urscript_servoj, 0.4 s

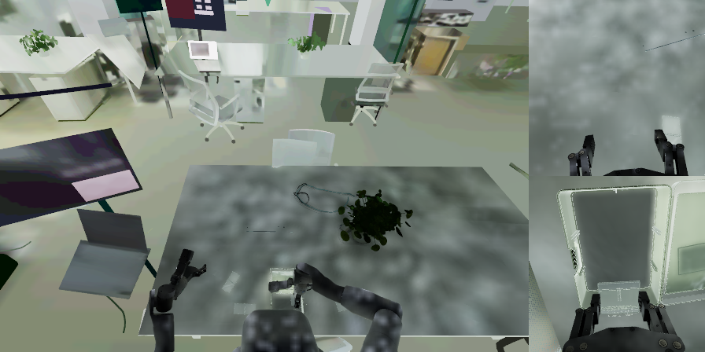R joints 56 36 -85 -93 -7 58 64, 366 -134 77, 0 1 -100, 100 -3 0, 46. L joints 8 26 -20 -116 -9 56 -34, 470 331 240, 78 -22 -58, -27 -96 -1, 72. Camera -62 54 1358, 70 -3 -71, -2 -100 2
servoj([0.9714, 0.6219, -1.4784, -1.6260, -0.1255, 1.0120, 1.1245]) # right
rq_move(91) # right
servoj([0.1431, 0.4540, -0.3431, -2.0183, -0.1584, 0.9774, -0.5909]) # left
rq_move(0) # left

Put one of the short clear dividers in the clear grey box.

servoj([0.9686, 0.6124, -1.4860, -1.6086, -0.1192, 1.0057, 1.1060]) # right
rq_move(113) # right
